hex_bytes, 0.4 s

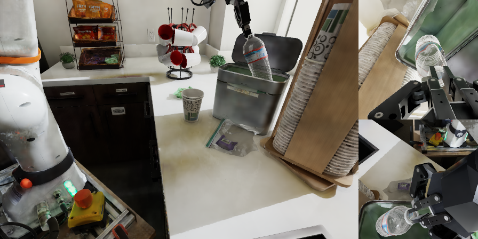R 237 72 670, 40 86 -31, 20 25 95, 15. Camera 406, 1 54 84, 100 -2 0

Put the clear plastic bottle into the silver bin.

94889EA80801808806FFE
